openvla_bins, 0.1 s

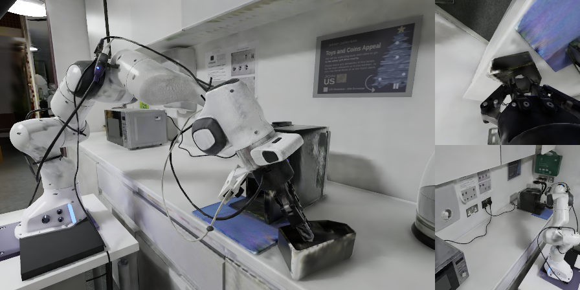R 181 173 496, 51 86 7, 21 -20 96, 33. Camera 327, 0 -98 -19

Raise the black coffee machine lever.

128 124 127 128 128 128 126
